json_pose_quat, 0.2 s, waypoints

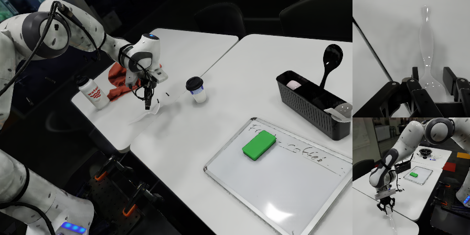R 512 313 55, -41 31 -86, 61 79 -1, 40. Camera 211 -624 681, 30 72 -63, 66 -63 -41
{"arm": {"position": [0.512, 0.313, 0.055], "rotation": [0.254, -0.310, -0.912, -0.083], "gripper": 0.040}}

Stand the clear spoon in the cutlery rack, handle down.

{"arm": {"position": [0.498, 0.328, 0.012], "rotation": [0.247, -0.317, -0.912, -0.088]}}
